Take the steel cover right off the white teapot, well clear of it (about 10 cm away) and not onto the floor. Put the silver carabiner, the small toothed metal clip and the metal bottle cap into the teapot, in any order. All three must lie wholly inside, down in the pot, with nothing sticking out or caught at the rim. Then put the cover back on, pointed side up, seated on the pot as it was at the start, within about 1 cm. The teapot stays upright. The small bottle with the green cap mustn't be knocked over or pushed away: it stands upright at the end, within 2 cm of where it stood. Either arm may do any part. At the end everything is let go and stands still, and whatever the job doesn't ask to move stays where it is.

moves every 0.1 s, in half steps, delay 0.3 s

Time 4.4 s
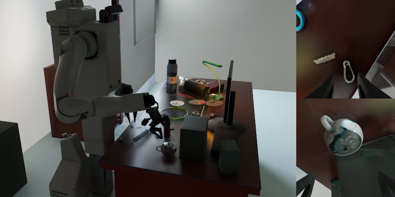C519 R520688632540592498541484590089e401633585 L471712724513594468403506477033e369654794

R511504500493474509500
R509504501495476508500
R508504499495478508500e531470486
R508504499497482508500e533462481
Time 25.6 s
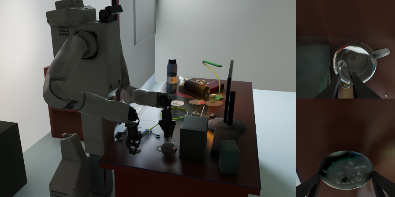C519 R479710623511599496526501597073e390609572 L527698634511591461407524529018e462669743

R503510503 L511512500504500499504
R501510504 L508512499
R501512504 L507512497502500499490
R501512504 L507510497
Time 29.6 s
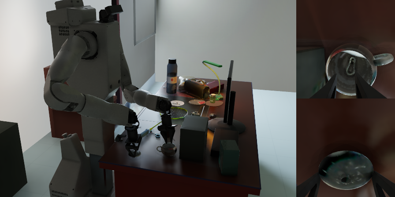C519 R477714624510599497526500597073e391611573 L526699633510592462408524533026e466668746

L470476563502512499500
L468478563502512499500
L469478565501512497500e490510559
L467482566504512499500e489510560
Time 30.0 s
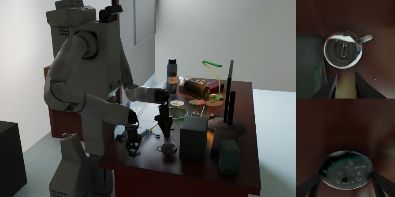C519 R477714624510599497525500597073e391611573 L521691644508593463411523539025e467670756

L464488567504512500500
L468490568504512499500
L468490568503512497500
L466496568506512498500
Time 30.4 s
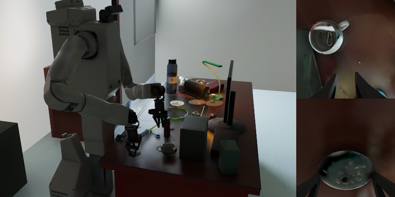C519 R477714624510599497526500597073e391611573 L514688657505593464415523547025e466672768

L464500569506512500500e515490580
L466500568506512500500e521484584
L468502574507512497500
L476500571507510495500
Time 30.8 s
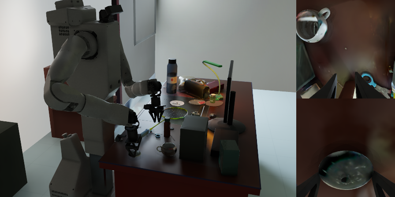C519 R477714624510599497526500597073e391611573 L508686669504594466419523554025e466671781

L468504568507512497500
L462512570508512499500e515474580
L462516570508512499500e523466583
L470518573512512498500
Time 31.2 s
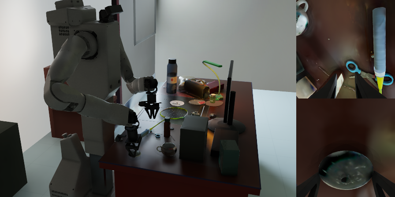C519 R477714624510599497525500597073e391611573 L502685683504595470424522561025e469668796

L479518570512512498500
L473526564512512498500
L464534563515512499500e515466561
L463542561515512501500e522462558
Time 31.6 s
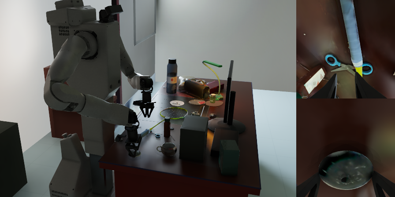C519 R477714624510599497525500597073e391611573 L496689696503597477430519569025e470663810

L480538561515512499500
L493534556513510495500
L480538555515510499500
L479526534509508501500e518476525
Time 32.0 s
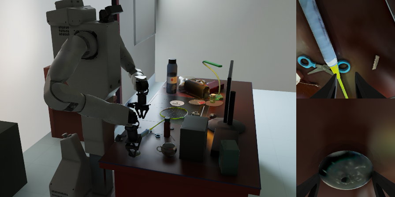C519 R477714624510599497525500597073e391611573 L488697708500599487436510576025e471658820

L485520523506506500500e524476519
L500514522506504498500
L504516522505504496500
L492520524506504500500
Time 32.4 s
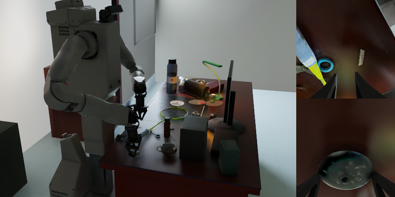C519 R477714624510599497525500597073e391611573 L482703716499600494442504581025e472654826

L488522519505504502500e512486510
L492524514e515486507
L504518509504502499500
L510510505
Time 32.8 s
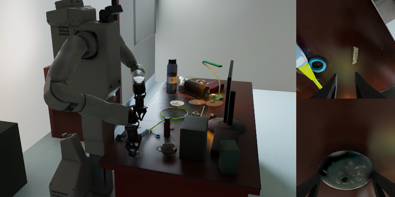C519 R477714624510599497525500597073e391611573 L482706719500600497444503583025e474651828

L504508500
L497512503
L497512503e513492501
L495514504503502501500e515492501
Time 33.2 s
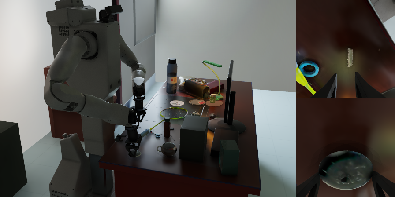C519 R477714624510599497525500597073e391611573 L483709721501600499444502583025e476650829

L500510506
L509508501
L504506500
hold
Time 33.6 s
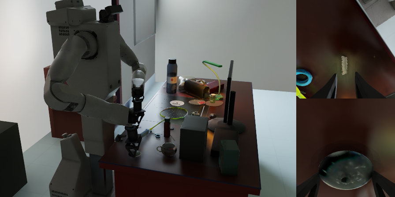C519 R477714624510599497525500597073e391611573 L481712722500600500445500584025e477649829

hold
hold
hold
L500514500
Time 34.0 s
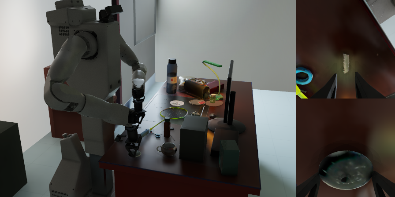C519 R477714624510599497525500597073e391611573 L481712722500600500445500584025e477649829

L498528501
L497536503
L494534502
L493526498
L493520498
L495510498
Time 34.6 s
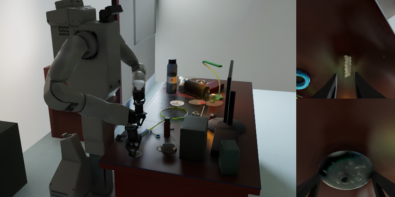C519 R477714624510599497525500597073e391611573 L483718722501600500445501583025e476650829

L496504500
L495500498501500502481
L495500498501500502481
L497500499500500500492
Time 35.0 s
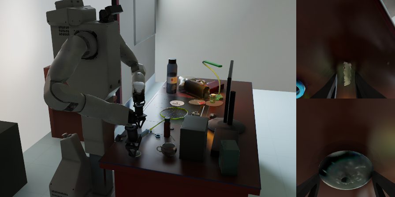C519 R477714624510599497525500597073e391611573 L482720722501600500445501583025e475651829

hold
hold
hold
L500484500
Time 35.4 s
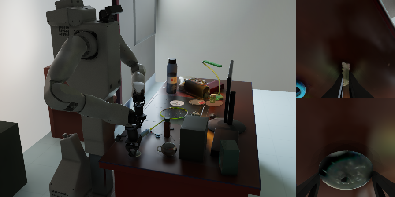C519 R477714624510599497525500597073e391611573 L482720722501600499445501583009e475651829

L500468500
L502440499
L505418496
L509442496e529480504
L513478495e520486503
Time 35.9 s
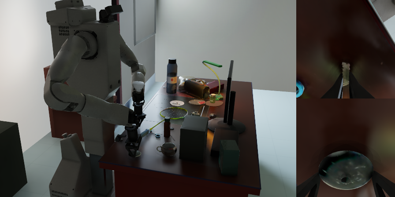C519 R477714624510599497525500597073e391611573 L480716723499600501445498583009e476650829

L511498500
L504502500
hold
hold
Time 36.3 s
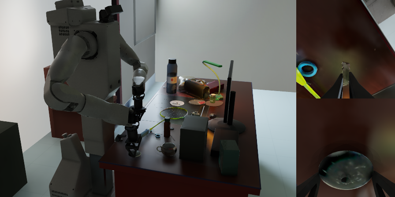C519 R477714624510599497525500597073e391611573 L482708721501600500445501584009e479647830

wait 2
L504480494486496503500
L507462485472494504500
L513450482467492504500
L506452476466492506500
L513464461472490506500
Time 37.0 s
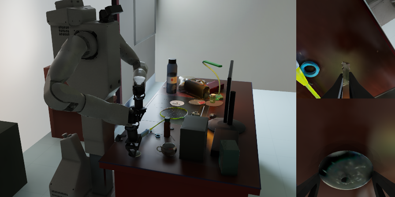C519 R477714624510599497525500597073e391611573 L484705719500599490442508581009e478646832

L519476450480488503500
L525484435485488501500
L529488431487488501500
L531494430492488501500
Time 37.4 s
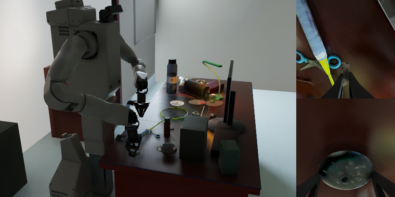C519 R477714624510599497525500597073e391611573 L487697712498595470437522574009e475645835

L535494429493488498500
L536494426493490498500e499546430
L534494427493490498500e495544429
L534496425494488500500
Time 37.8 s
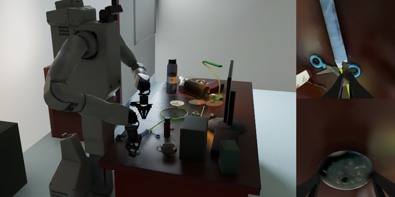C519 R477714624510599497526500597073e391611573 L492696700501593464430526566009e476652826

L526498428494490502500
L531496428494490500500
L535492429493488498500e490534429
L535494429493488498500e484534425
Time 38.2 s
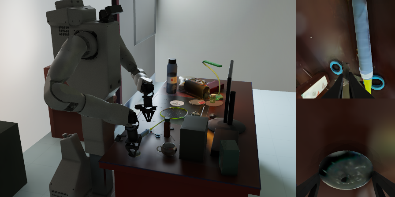C519 R477714624510599497526500597073e391611573 L499696687503592461425528560009e476659813

L530496427492488501500
L524500429494490502500
L531496428494490502500
L536490426494490500500e490520418
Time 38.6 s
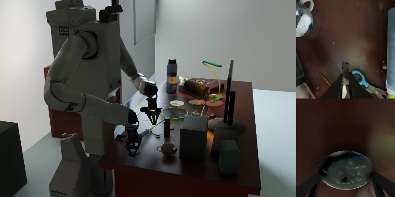C519 R477714624510599497526500597073e391611573 L507695674508590458420531552009e475664799

L536490426496490500500e484520414
L530494427498490501500
L520500428500490504500
L529496429500490504500
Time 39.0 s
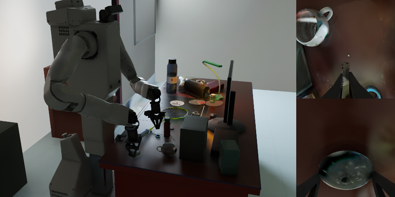C519 R477714624510599497526500597073e391611573 L516695661512589456416533544009e475668785

L534490427501490504500e494502406
L537490428503490503500e490498401
L529492425501490504500
L508494448501496504500
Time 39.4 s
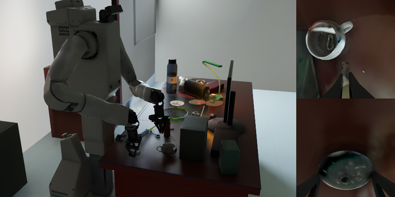C519 R477714624510599497526500597073e391611573 L520696649511590458412529539009e474669770

L510494464501496502500
L515500473503496501500e482498451
L516504468503494503500e476498443
L507500461
